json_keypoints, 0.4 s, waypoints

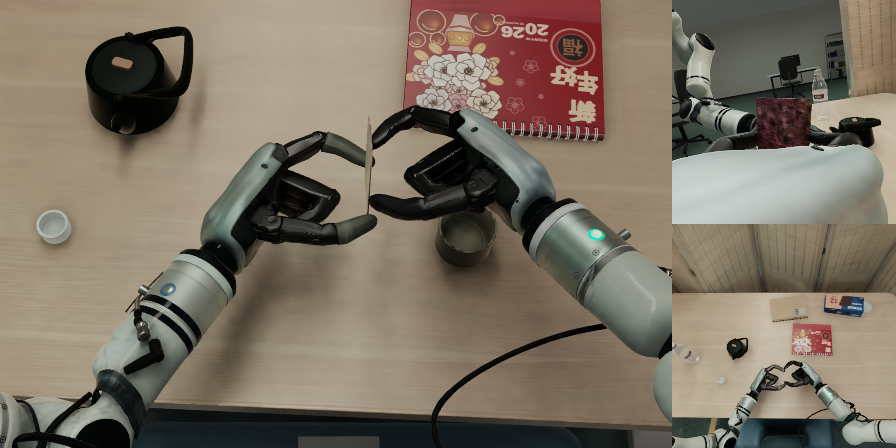R 362 -30 165, -2 100 6, 98 3 -18, 51, tips -14 85 129, -25 128 146, -29 68 88, -42 76 75, -56 79 64. L 356 -18 139, 5 -99 13, 98 3 -17, 53, tips -13 85 129, 2 130 148, 13 72 90, 29 79 81, 45 83 69. Camera -1 4 847, 42 0 -91, 2 -100 1
{"right": {"points": [364.0, -149.7, 158.0, 327.0, -30.9, 170.9, 396.6, -28.9, 158.4], "thumb": [-14.0, 85.2, 128.9], "index": [-25.3, 128.5, 146.3], "middle": [-29.1, 68.2, 88.3], "ring": [-41.7, 76.1, 74.5], "little": [-56.0, 78.9, 64.2]}, "left": {"points": [350.0, 100.3, 123.5, 392.6, -17.3, 133.2, 320.4, -19.5, 145.8], "thumb": [-12.8, 85.0, 129.3], "index": [2.0, 130.4, 147.6], "middle": [13.1, 71.5, 90.1], "ring": [28.8, 79.3, 81.0], "little": [44.6, 83.3, 68.6]}}

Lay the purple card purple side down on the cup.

{"right": {"points": [363.9, -149.7, 157.9, 317.6, -31.1, 172.5, 405.8, -28.6, 156.6], "thumb": [-14.1, 84.4, 129.7], "index": [-25.2, 128.9, 146.3]}, "left": {"points": [350.5, 100.3, 123.4, 385.9, -17.7, 134.2, 326.9, -19.2, 144.4]}}
